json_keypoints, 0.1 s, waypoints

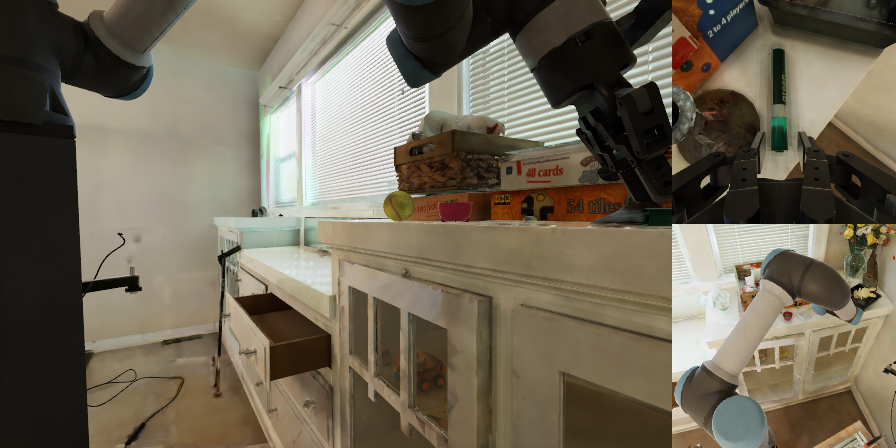R 465 -713 45, 18 -38 -91, -90 -43 -1, 30. Camera 23 -746 21, 67 74 -3, 74 -67 -2
{"arm": {"points": [443.5, -667.7, 154.3, 488.1, -702.2, 45.5, 442.8, -723.6, 45.2]}}

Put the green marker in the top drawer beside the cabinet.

{"arm": {"points": [448.2, -676.5, 132.0, 493.9, -710.8, 23.4, 448.1, -732.9, 23.0]}}
